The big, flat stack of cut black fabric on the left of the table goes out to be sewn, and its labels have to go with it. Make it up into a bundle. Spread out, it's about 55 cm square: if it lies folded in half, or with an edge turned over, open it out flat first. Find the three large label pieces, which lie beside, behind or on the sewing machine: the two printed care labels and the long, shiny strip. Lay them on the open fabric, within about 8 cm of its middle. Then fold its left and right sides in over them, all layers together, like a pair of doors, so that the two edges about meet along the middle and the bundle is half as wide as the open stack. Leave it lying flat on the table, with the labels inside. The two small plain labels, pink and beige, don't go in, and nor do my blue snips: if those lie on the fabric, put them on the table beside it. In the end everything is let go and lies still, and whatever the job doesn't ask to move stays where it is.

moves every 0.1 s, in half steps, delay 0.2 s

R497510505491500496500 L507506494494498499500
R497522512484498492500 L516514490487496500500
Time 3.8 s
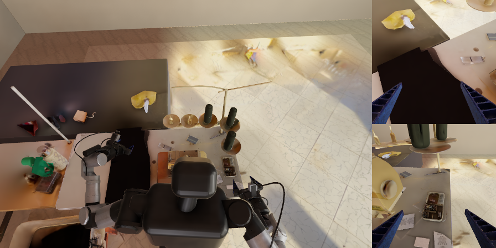C555 R588791349480530593598501520104e597725230 L409789410536558573590501455103e396760297

R490522517482496491500 L521516488484496501500
R493516514486498493500 L518512491488498501500
R496512514484496497500 L518512491488496501480
R505514513478494499500 L519514487485494499480
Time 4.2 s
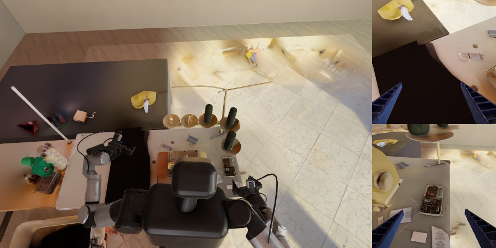C555 R587796351482542589598497521104e604722236 L412792407534565568591496459103e395759297

R508512515478494499500 L524514487485496499488
R506510510485496499500 L516510490488498501500
R509514504483494499461 L516512490490498502471
R514518502481494498461 L518514486488494501472
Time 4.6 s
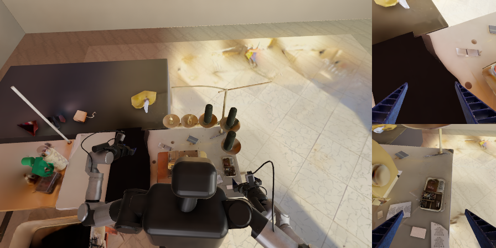C555 R588798354479554582597500525104e615715246 L415795405531572562593492463083e395758299

R519520502479494497475 L523516484485494499484
R517518501481496498494 L519512487488496501500
R515518501482496496494 L519512489488496501474
R514520498482498496494 L520514485487496500474
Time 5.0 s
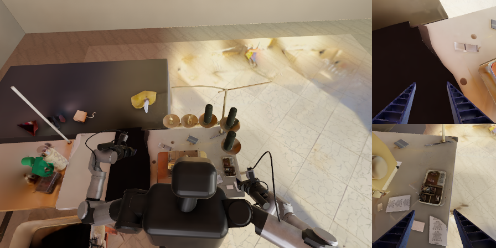C555 R590802354476564573596503528066e622707258 L419798402528577557594489468055e394757301

R513520500480498495500 L520512485488496501486
R512520499480498495500 L519514483488496501500
R510518498482498496500 L519514483488496501500
R511518496482500496500 L519514483488494501500
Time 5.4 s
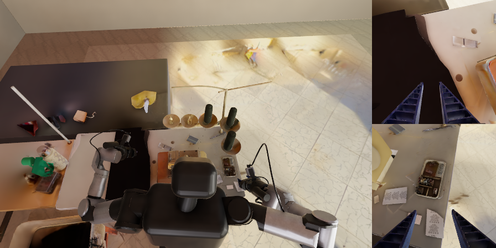C555 R592806354477574563595505530060e625700271 L423801399526582551595486473030e395757303

R511518496481498493500 L519514483488494501500
R509518495481498493500 L521514483488496501500
R505512498488500497500 L515508487491498500500
R505512498488500497500 L515508487493496501500
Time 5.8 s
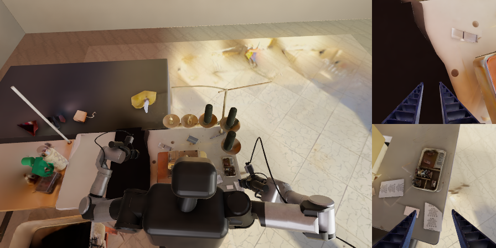C555 R594809353479583552595506530060e626696281 L426804395523586544597485479030e395757305

R505514494485500495500 L517512484490494502500
R504514495485500495500 L520514481490496502500
R504516495485500495500 L518514480491496500500
R505514498487502494500 L517512482491496500500
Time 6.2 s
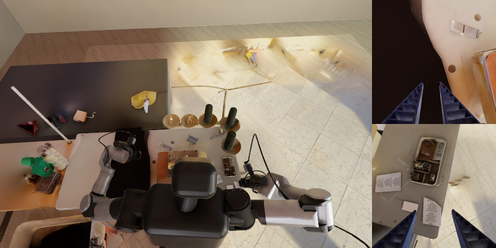C555 R594812352481588544595506529060e627696287 L429807392521589540597485483030e396758306

R504512497487502494500 L517512484491494500500
R502514496485500495500 L517512482491494500500
R502514496486500493500 L518514480490494502500
R502514496487500494500 L518512480490496502500
